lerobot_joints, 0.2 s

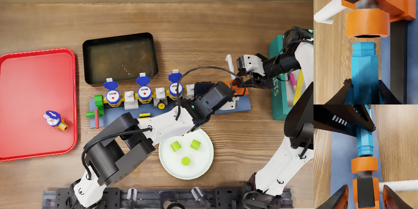R joints -16 120 94 -78 -37 -111, 364 -240 117, -2 64 -77, 100 4 0, 37. L joints -56 118 75 -2 -24 48, 352 -143 80, 69 -30 -66, -71 -9 -70, 24. Camera 24 35 906, 31 0 -95, -1 -100 0
{"right_j1.pos": -15.7, "right_j2.pos": 119.7, "right_j3.pos": 94.4, "right_j4.pos": -78.3, "right_j5.pos": -37.3, "right_j6.pos": -111.3, "right_grip.pos": 39, "left_j1.pos": -56.0, "left_j2.pos": 118.4, "left_j3.pos": 74.7, "left_j4.pos": -1.9, "left_j5.pos": -23.5, "left_j6.pos": 48.5, "left_grip.pos": 26}

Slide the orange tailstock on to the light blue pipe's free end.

{"right_j1.pos": -15.7, "right_j2.pos": 119.7, "right_j3.pos": 94.4, "right_j4.pos": -78.3, "right_j5.pos": -37.3, "right_j6.pos": -111.3, "right_grip.pos": 38, "left_j1.pos": -56.1, "left_j2.pos": 118.5, "left_j3.pos": 74.4, "left_j4.pos": -1.9, "left_j5.pos": -23.7, "left_j6.pos": 48.5, "left_grip.pos": 13}
